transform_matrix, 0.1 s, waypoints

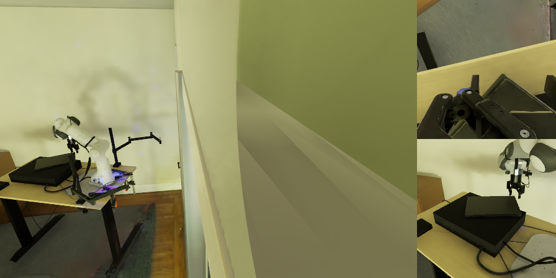R 560 -332 17, -6 5 -100, -97 23 7, 75. Camera -1207 1595 1154, 14 -90 -41, -99 -15 0
matrix: -0.232 -0.971 -0.063 0.560 -0.972 0.229 0.050 -0.332 -0.035 0.073 -0.997 0.017; gripper: 0.075

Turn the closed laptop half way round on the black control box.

matrix: -0.222 -0.974 -0.047 0.558 -0.973 0.218 0.073 -0.330 -0.061 0.062 -0.996 0.013
